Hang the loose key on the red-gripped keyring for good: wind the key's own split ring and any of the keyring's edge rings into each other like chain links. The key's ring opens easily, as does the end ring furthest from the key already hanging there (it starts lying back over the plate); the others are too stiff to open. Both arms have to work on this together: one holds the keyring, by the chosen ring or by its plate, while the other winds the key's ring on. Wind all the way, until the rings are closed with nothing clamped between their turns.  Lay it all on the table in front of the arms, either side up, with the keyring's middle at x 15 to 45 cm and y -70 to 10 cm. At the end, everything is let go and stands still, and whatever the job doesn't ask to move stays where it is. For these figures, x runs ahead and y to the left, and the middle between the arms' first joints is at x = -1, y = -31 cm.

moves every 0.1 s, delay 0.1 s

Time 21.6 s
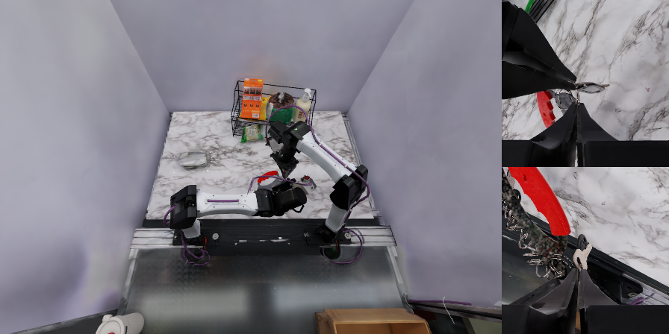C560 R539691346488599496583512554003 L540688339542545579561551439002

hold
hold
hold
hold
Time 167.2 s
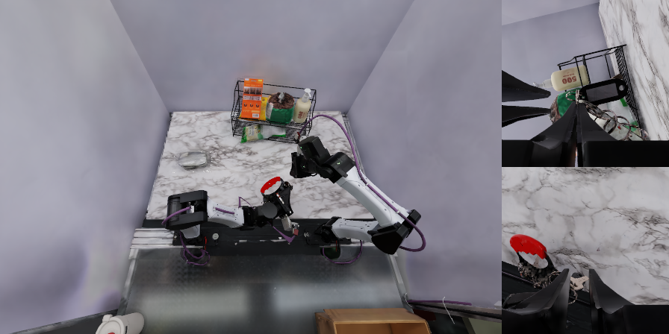C560 R548682349470580553594516529018 L547693332581519556477597501002

R501527464481498499500 L500503500
R500527463481498500500 L500503500
R499525464482497500500 L500503500
R500520468484496500500 L499504500
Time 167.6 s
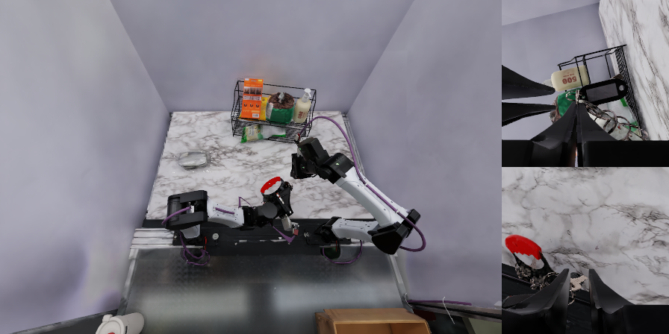C560 R548685347471582550595517527018 L547693332581519556477597501002

R500512475487497500500 L500504500
R501506482491497500500 L500503500
R501503488494498500500 L500503500
R501502493497498500500 L500502500
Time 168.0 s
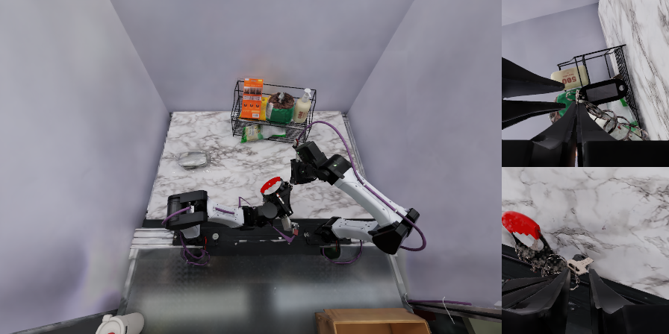C560 R548689340470587539594520527018 L546694332581519556476597501002

R501500498
hold
R500500502
R500500503
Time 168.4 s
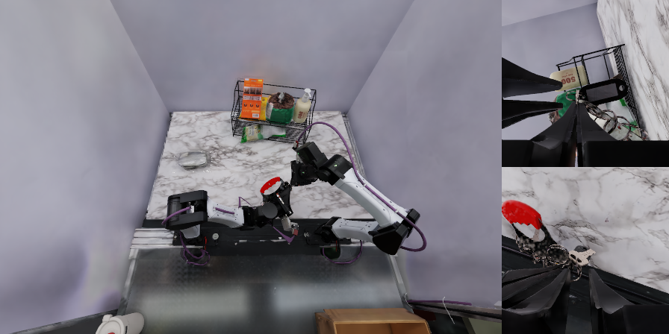C560 R548689339469587538594522527018 L546694332581520556476597501002

R500500503
R500500503
R501500503
R500500503
R500500503
R500500502
R499502503500498499494
R498503503498496499494
R497505503497495499500
R495505502495493500500
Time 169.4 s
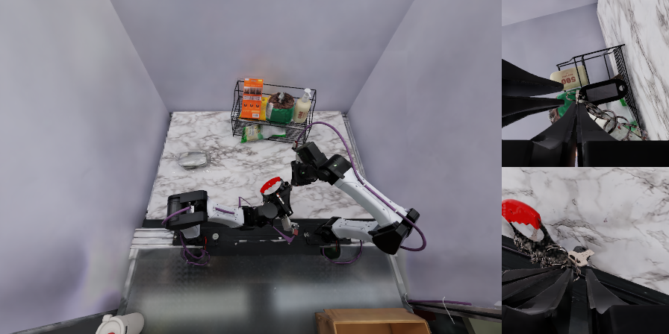C560 R548690339470588536593520530012 L546694332581520556476597501002

R494504501495493501500
R493502501495492502500
R494499500496494502500
R495497500498496502500
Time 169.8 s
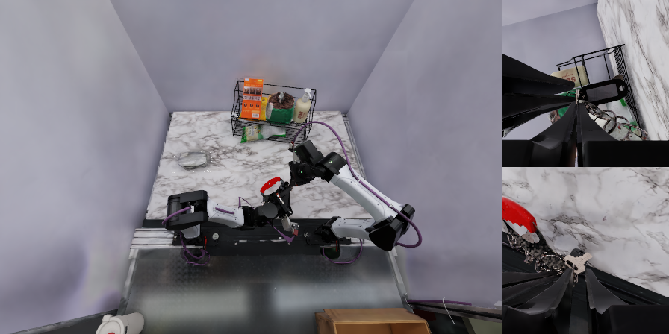C560 R548692340469590531592520534012 L546694332581520556476597501002

R495495500499498503500
R495494500499498503500
R495494500499499503500
R495493500499499503500
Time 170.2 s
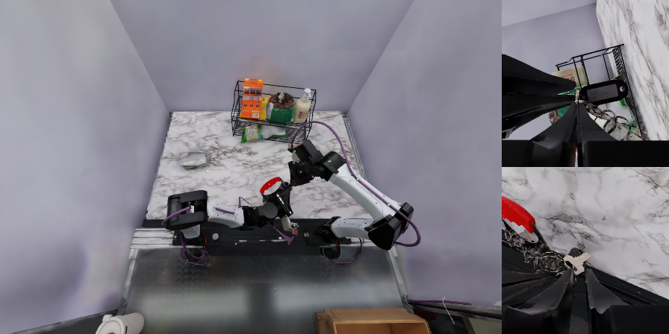C560 R548693340469590530591520535012 L546694332581520556475597501002

R495494500
R495494500
R498498500
R500500500
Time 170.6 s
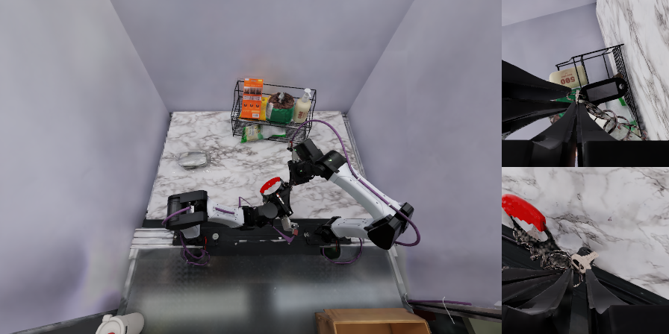C560 R546691340466590529590523537012 L546694332581520556475597501002

hold
R502501501
R502501501
R502501501
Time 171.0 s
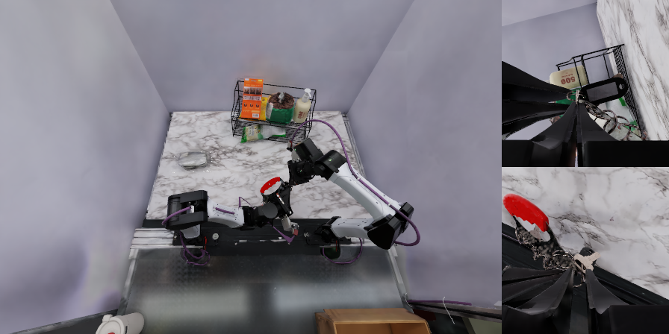C560 R546691340465589528590523537012 L546694332581520556476597501002

hold
hold
R501501501
R502501502
R502501501
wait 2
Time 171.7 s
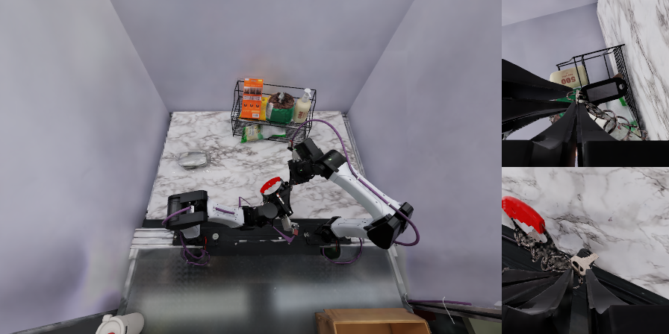C560 R546691340466590528591523536012 L546694332581520556476597501002

hold
R500501500500499500488
R500501500500499500488
R500501500500499500494
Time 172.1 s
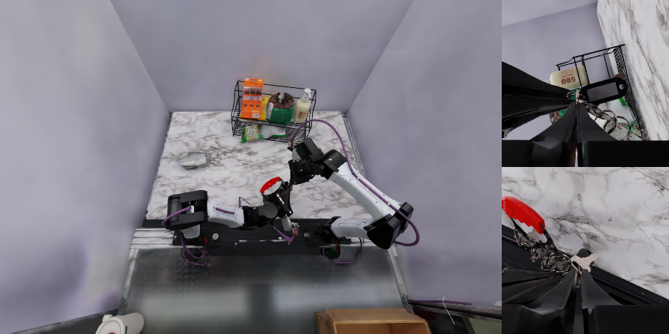C560 R546691340466590528591523536003 L546694332581520556476597501002

hold
hold
hold
hold
hold
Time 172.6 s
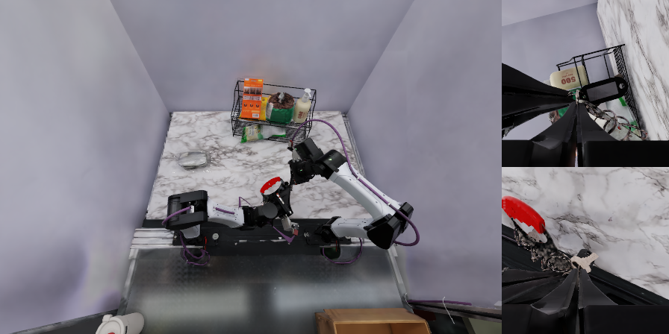C560 R546691340466590528590523536002 L546694332581520556476597501002

hold
hold
R502503498495505500499 L499503499501504501499
R504506497490510501499 L499506498502509503499
R506508494486515501499 L499507496502514504499
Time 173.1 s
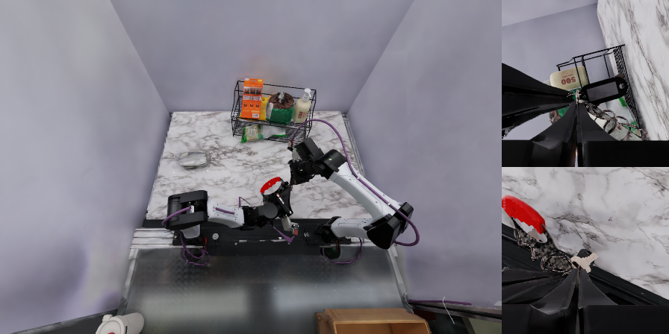C560 R547692340466590527591524534002 L547694331582520554475597501002

R506508492483517502499 L497508494503517504499
R505506489482518502499 L495506492504518504499
R504504487481518502499 L493504490504518503499
R503503486480518502499 L492503490504518503499
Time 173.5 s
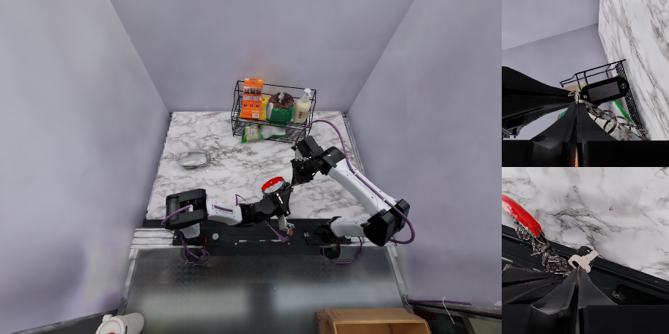C560 R549694340468593519594529517002 L547696331588522542473596507002

R502501486479518503499 L492502490504518502499
R501499486479518503499 L490500490504517500499
R500498485479518503499 L490498490504517499499
R499497486484513501499 L491499491503513500499
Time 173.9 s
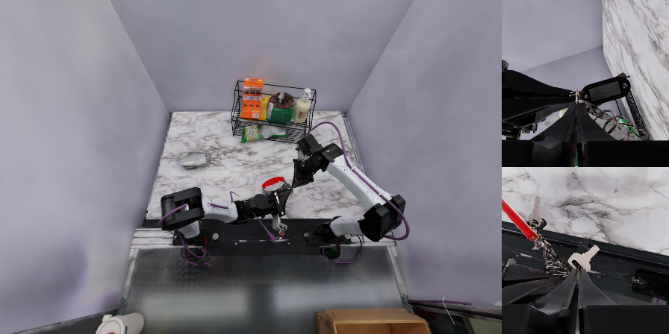C560 R549696338467594508594533497002 L546697329593522528474596512002

R500496488489509500499 L492499493503509500499
R500495490493505500499 L494499494502505500499
R500495492494504500499 L493499495502503500499
R499495493496503501499 L493499498
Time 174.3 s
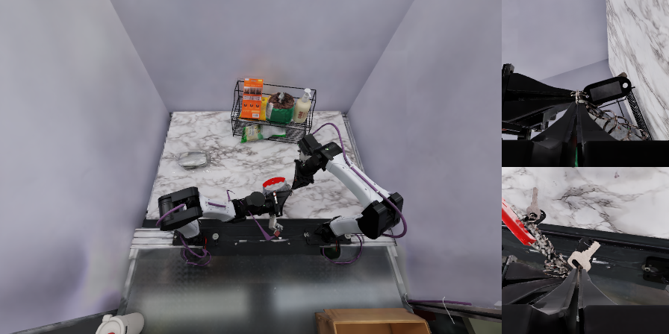C560 R550696336468595504594532490002 L546697328595522522475596515002

R498495494496503501499 L492499498
R499496495497502501499 L493500499
R500497497 L495502500
R502499498 L498504501
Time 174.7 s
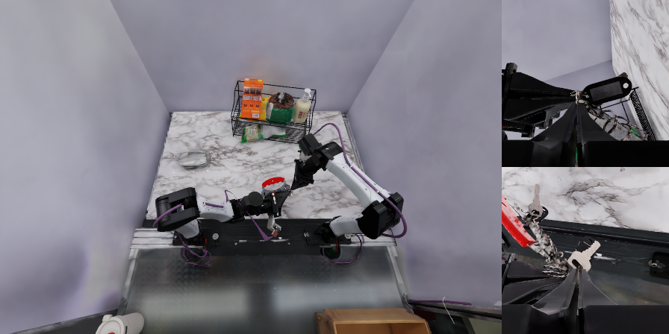C560 R548695336466594502593534486002 L545695327596520521476596517002

R502500499 L499505501
R502501500 L499505502
R502501500 L499505502
L499505502
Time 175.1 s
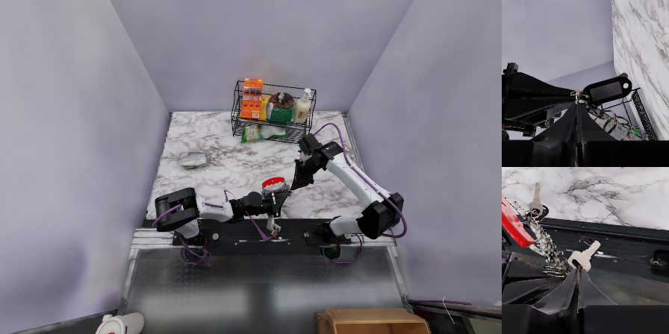C560 R548695335466594502593534486002 L545695327596520520477596517002

L499505502
L499505502
L499505502
L499505501
R500500496495503500499 L497504500500503501499
R500499493491507501499 L495504498500506500499
R498498489486510502499 L492503497500509500499
R498497486483512503499 L491501495500511499499
R496495484481512503499 L490500494501511499499
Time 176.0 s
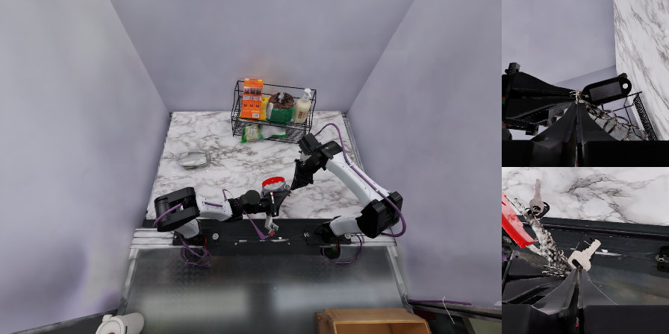C560 R548695335465593498591534478002 L543695327597518514479596519002

R496495483480512503499 L490500493501512499499
R495495483480511503499 L490499494501511499499
R495495484480510503499 L490499494500510499499
R496495484483508503499 L491499494500508499499
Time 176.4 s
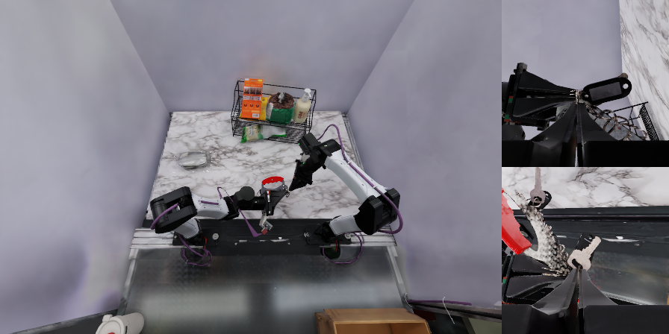C560 R546694334461591490587534464002 L540694326599515504484597521002

R495494485483508503499 L492499495501507499499
R495493485483508503499 L492498496501507498499
R495493487484507503499 L491498497501507498499
R496494488486505503499 L493498497500505499499
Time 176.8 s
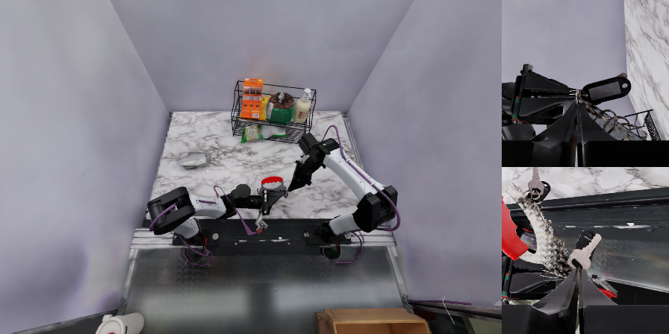C560 R544694332458589484584532455002 L538693325599513498488597522002

R498494488489503502499 L496499497
R500495489491502501499 L498500498
R500496490493502501499
R500496491494502501499
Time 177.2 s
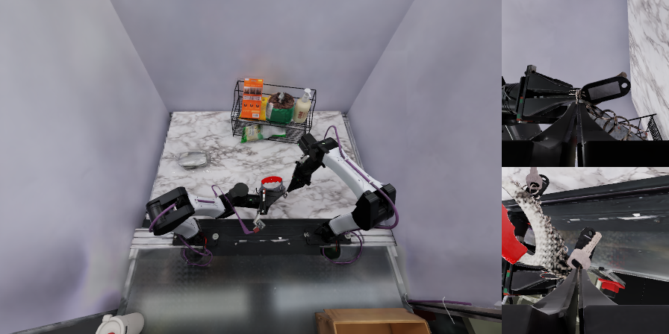C560 R544693331457588481583530452002 L537693325599512495490597522002

R500496492494501501499
R500497492495501501499
R500497493496500501499 L499502501
R500498494497500500499 L499503502
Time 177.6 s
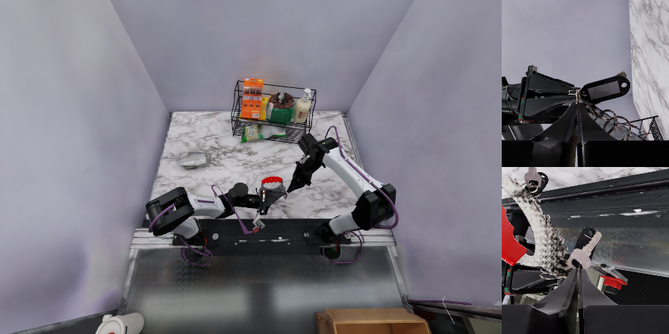C560 R544693331456587479582530451002 L537692324599511494491597523002

R500499495 L499503503
R500499496 L499504503
R500499496 L499504503
R500499497 L499504503
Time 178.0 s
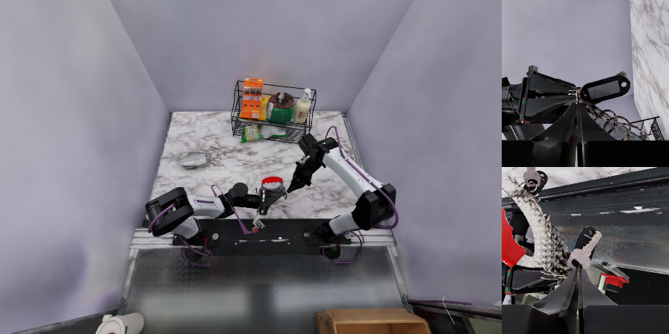C560 R544693330456587478581529450002 L537692324599511493491597523002

R501499497 L500504503
R501499497 L500504503
R501499497 L500504503
R501500497 L500503503
R501500498 L500503503
R501500498 L500503503
R501500498 L500503503
R501500498 L500503503
R501500498 L500503503
R501500498 L500503502
R495496495493503503499 L494499502500501500499
R490493493488506505499 L489496502500504498499
R483489491483509507499 L483491502500507496499
R479486489480511509499 L480488502501509494499
R478484490479510509499 L479485501501510493499
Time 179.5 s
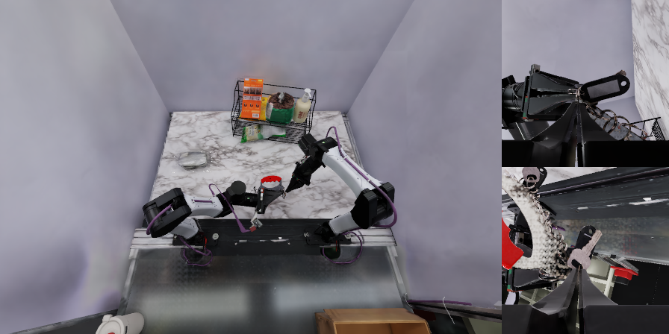C560 R541691330450583474577528442002 L534690325599510489493597523002

R477481489478510510499 L479483500502510492499
R476480489478508511499 L478481500502509492499
R475477489478508512499 L478479499503509491499
R481481490484505509498 L484483496503508493499
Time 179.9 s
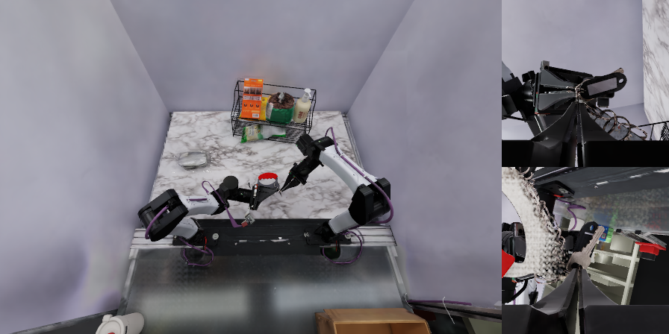C560 R536689330442574467569523431003 L529687326598505483499597524002

R487486490489502506498 L490487495503506494499
R492490491494500504498 L495491495502504496499
R494492492496499504499 L496493495502503496499
R494493493497499504498 L497494497502502497499
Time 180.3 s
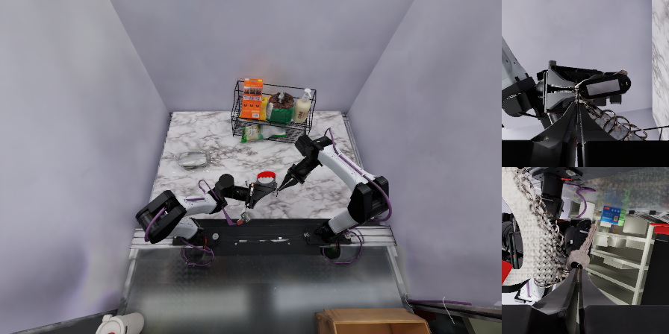C560 R533686329437568463565519426003 L527685326598502480503597524002

R494494494498499504498 L497495497501502497499
R495495495498499503499 L497496498501502498499
R496496496 L498497499
R498498498 L499498500
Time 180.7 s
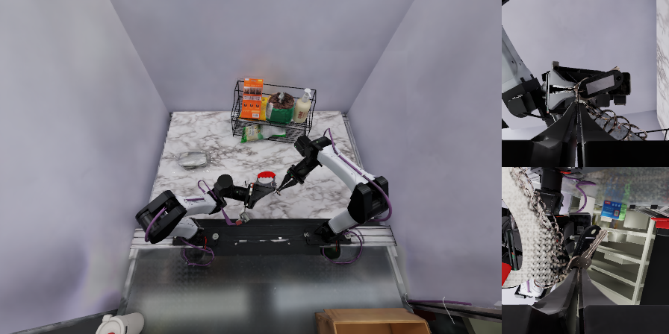C560 R532685327436566461565519426002 L526683325597500477506597525002

R499499499
hold
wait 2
R493494499496500503499 L495494501501501498499
R487488499491501506499 L490488502502503497499
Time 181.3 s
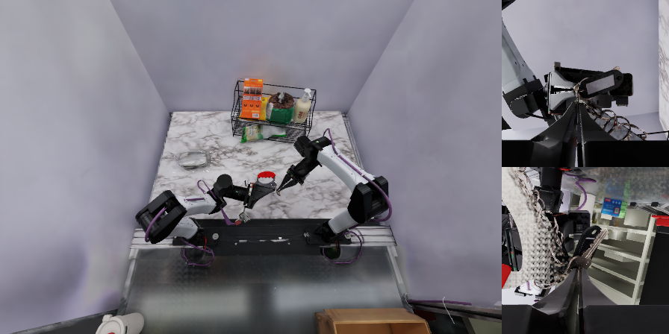C560 R532684327436565460565519426002 L526683325597499476507596526002

R482483499487502508499 L485482502503504495499
R479479499485502509499 L483478502504504494499
R479476498484501509499 L483475501505504494499
R480475497484501509499 L484473500507504493499
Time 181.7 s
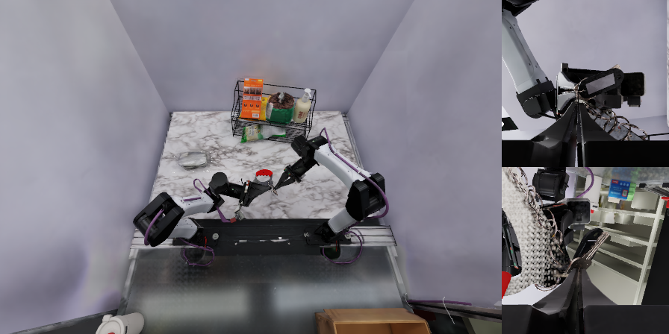C560 R527680327430555454562515423002 L521678325596496472512596527002

R480473496484500510499 L485472500508503493499
R481473496484500510499 L486471500508502493499
R486479497489500507499 L491478501506501495499
R491486499493500504499 L496485502504500497499
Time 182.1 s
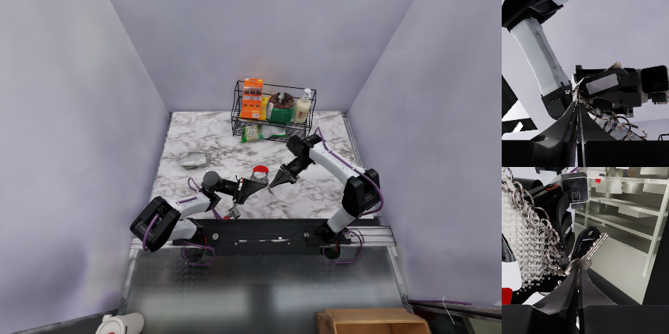C560 R521673326426541447561509421002 L516671325595492469519592533002

R496493500 L500492503
R497497501 L502495504
R498498501 L502496504
R498498502 L502496504
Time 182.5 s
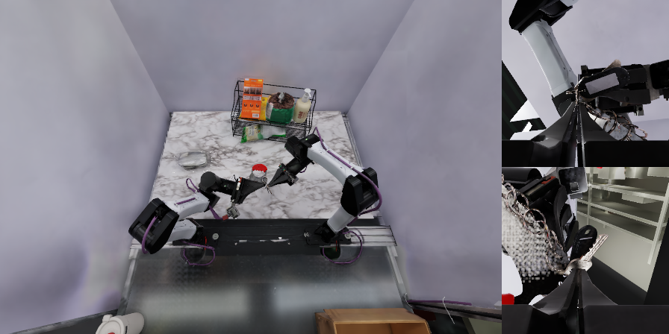C560 R521672325425538446561506421002 L515670324595491469520592535002

R498498502 L502497504
R498499502 L503497504
R498499502 L503498504
R499500502 L503498504
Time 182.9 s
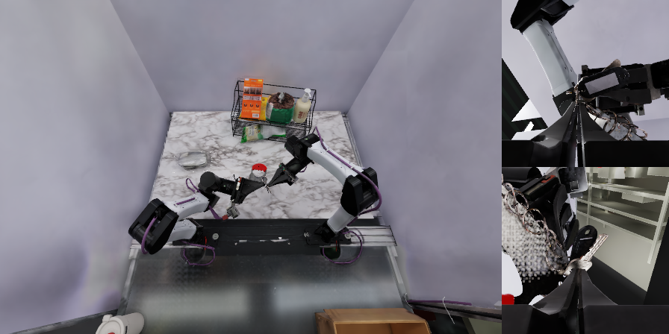C560 R521672326425538446561506421002 L515670324595491469520591536002

R499501501 L503499504
R499501501 L503499503
R499502501 L503499503
R499502501 L503499503
R499502501 L503499503
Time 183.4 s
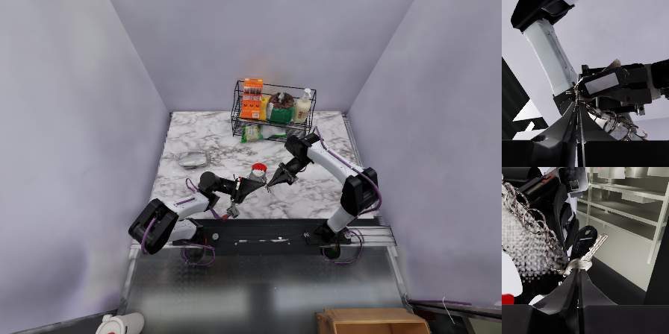C560 R521671326425538446561506421002 L515669325595491469520591536002

R499502501 L503499503
R499502501 L503499503
R499502501 L503499503
R499502501 L503499503
R498494499502501503499 L502492502501500498499
R496486498503502506499 L500484500504500496499
R495479496503503509499 L499477499506500494499
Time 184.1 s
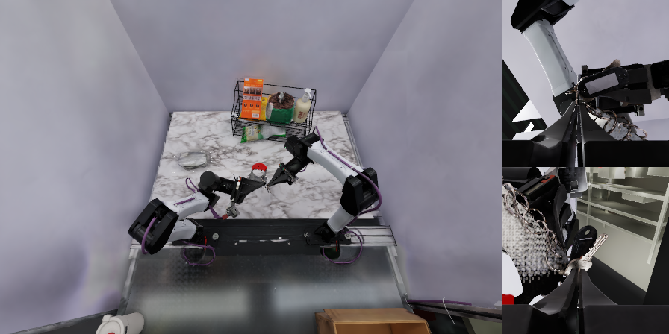C560 R520671326425538446560506421002 L515669325595491469520591536002

R494473495504503512499 L499471498508500493499
R493470494503502513499 L498468496509500492499
R493470494502501513499 L498469496508500492499
R492472494500499512499 L498471498507499492499
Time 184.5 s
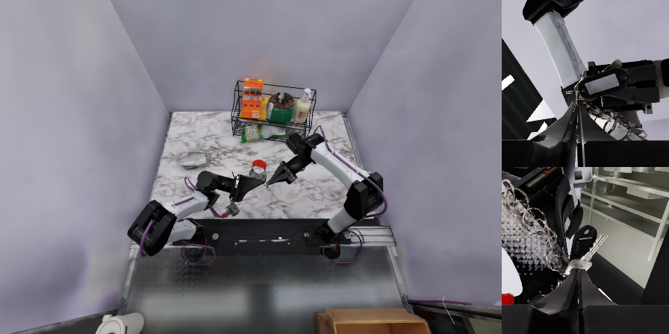C560 R519664325421532449557512419002 L514662324594488467526587543002

R492472496501499512499 L498472499507499492499
R492471496503498512499 L498471499507498492499
R492471496503498512499 L498471499506498492499
R494478497504499510499 L499479499503499494499
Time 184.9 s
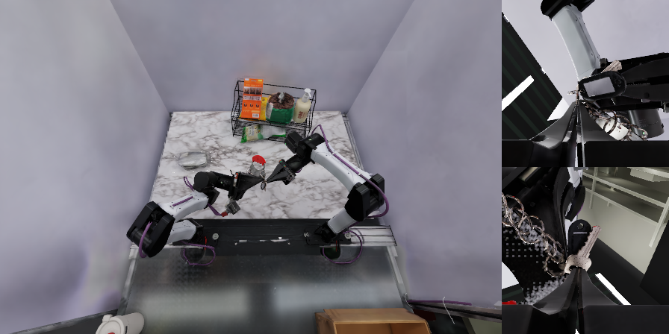C560 R517657323419524446557513419002 L513655323593484466532581550002

R496486499504500508499 L500487501501499496499
R498492500506500506499 L502493502499499497499
R499495501507500505499 L502494502
R499496501507500504499 L502495501
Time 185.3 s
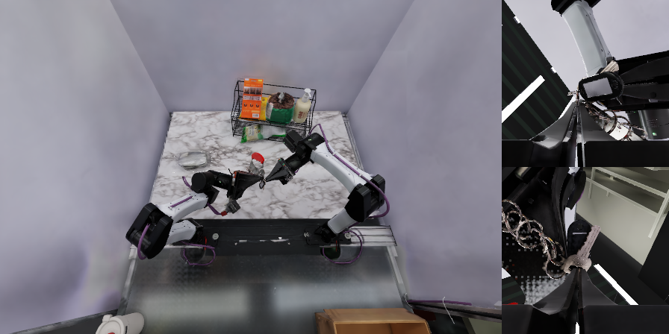C560 R516655323419520445558513419002 L512652322592483466534579552002

R499496501507500504499 L502495501
R500496501507500504499 L502495501
R500497501506500503499 L502496501
R500498500505500502499 L502497501
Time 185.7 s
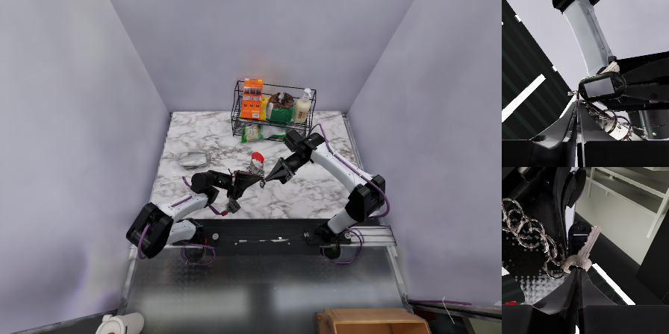C560 R516654323418520446557517420002 L512651323592481466535578552002

R500500500504500501499 L502499501
hold
R499503501 L501501501
R499503501 L501502502
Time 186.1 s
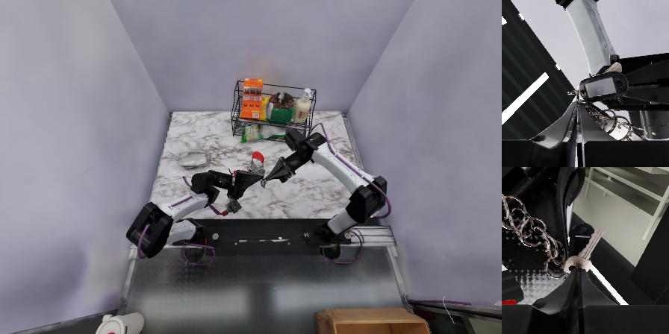C560 R516653323418520446557520420002 L512650322592480467536577553002

R499503501 L501502502
R500503501 L501502501
R500503501 L501502501
R500504501 L501502501
R500504501 L501503501
R499503502 L501503501
R499502504 L501503501
R498501505 L501503501
R498501506 L501504501
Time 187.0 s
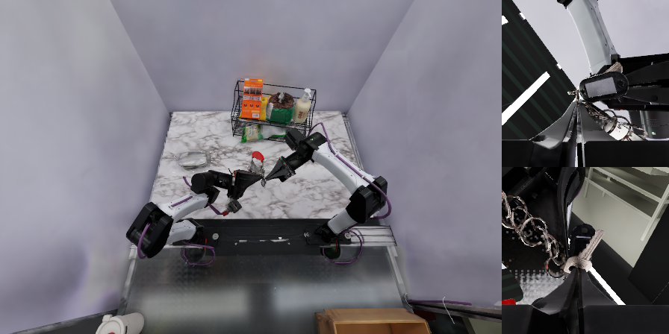C560 R516652323418520447557523421002 L512649322592479467536576553002

R498503506497501498499 L501506501498500503499
R498505506496501497499 L502508501497501503499
R498506505496501497499 L502509501497501504499
R498506505496501497499 L503510502497501504499
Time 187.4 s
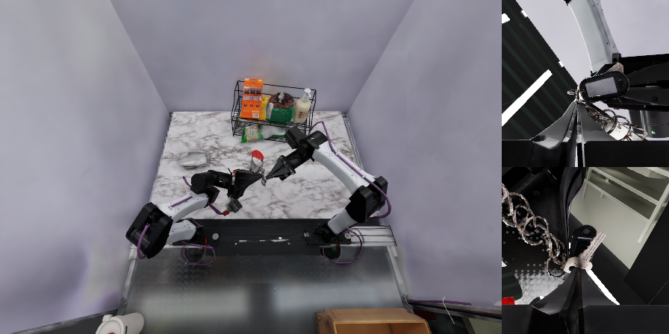C560 R516651323418520447557524421002 L512648323592478468537576554002

R498506505496501497499 L502509500498501503499
R498506505496501497499 L502509500498501503499
R498506505496501497499 L502508500498501503499
R498506505496501497499 L502508500498501503499
R498506505496501497499 L502508501498501503499
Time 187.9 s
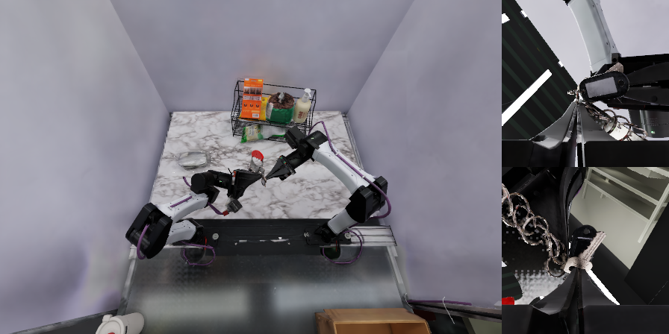C560 R516651323418520447557524421002 L512648323592479468536576554002

R498506505496501497499 L502509500497501503499
R498506505496501497499 L502508500498501503499
R498506505496501497499 L502509500497501503499
R498506505496501497499 L502509500498501503499
R498506505497501497499 L502509500498501503499
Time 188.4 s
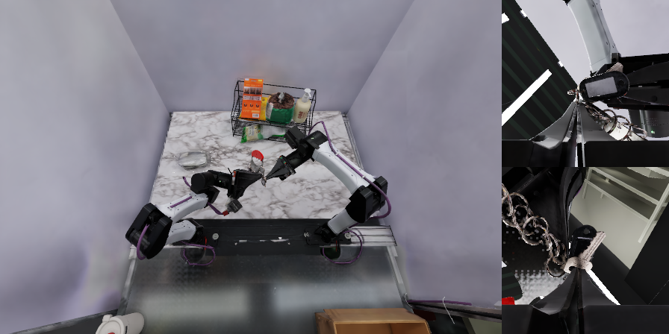C560 R516651323418520447557524421002 L512648323592479468536576554002

R498506505497501497514 L502509500497501503499
R498506505497501498508 L502508500497501503499
R498506505496501497506 L502509500497501503499
R499505505496501498500 L501510496499503504499
R499505504497500498500 L501509496499503504499
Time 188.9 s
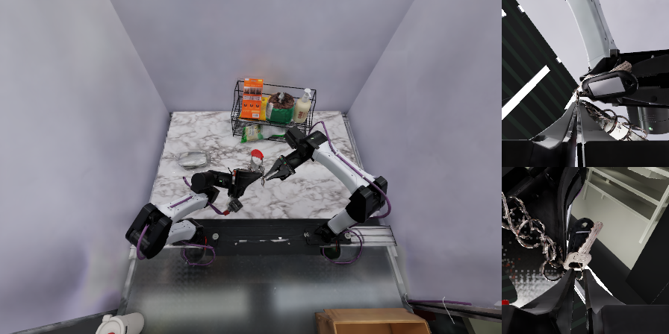C560 R516651324418521447557523421008 L512648324593478470536577553002

R499504504497500499500 L501509496500503503499
R500503503 L501508495500503503499
L500505494502503502499
R505499503 L500504493502503502499
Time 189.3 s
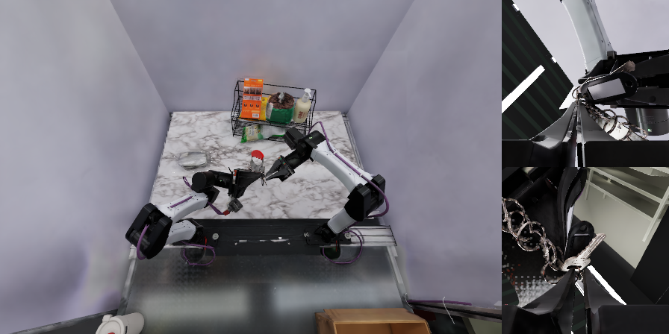C560 R515653324418521446557519420008 L513649325593479471534579552002

R510499505 L499504493502503501499
R514498506 L499503493502504501499
R516495506 L499501492503503500499
R517493504 L497498491504503499499
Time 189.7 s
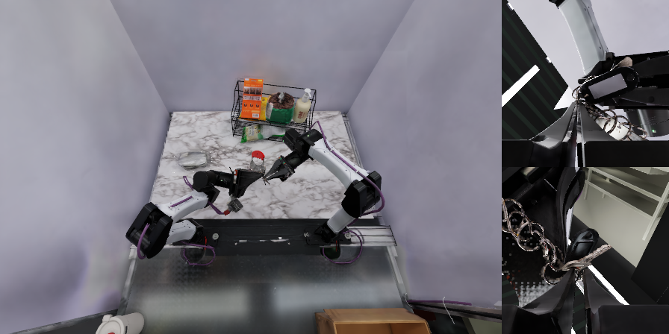C560 R517655325419521445559518421008 L514652326594480471532581549002

R517490502503503503500 L497498490504503499499
R514488501502503502500 L496497490505503499499
R512488500501503502500 L496495492505502498499
R509490499 L497490494506501497499
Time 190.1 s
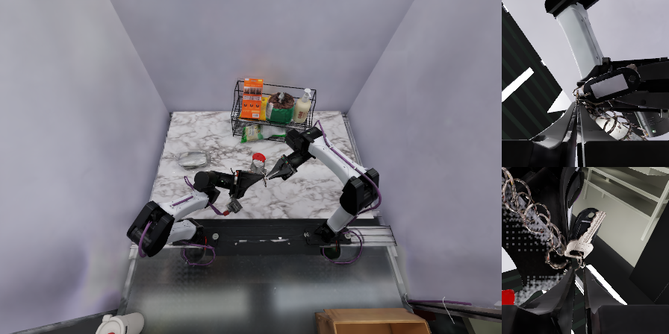C560 R519654326418520446558520421008 L514655325593483469531583546002

R508493500 L497487496506500496499
R508495501 L497487497506499495499
R508496501 L497487498506499496499
R507497500 L497488499505499496499
